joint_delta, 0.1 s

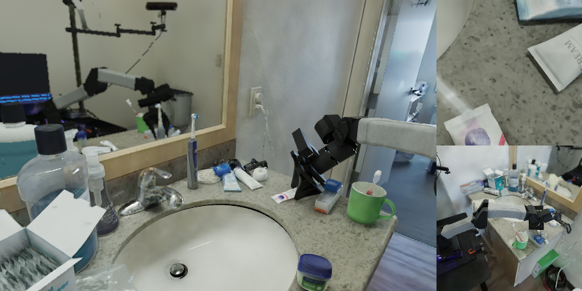R joints -27 156 147 -53 -37 -68, 575 -210 19, 61 36 -71, 69 -68 24, 45. Camera 244 434 396, 68 -65 -34, -68 -73 4

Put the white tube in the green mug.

R501490481510506503493
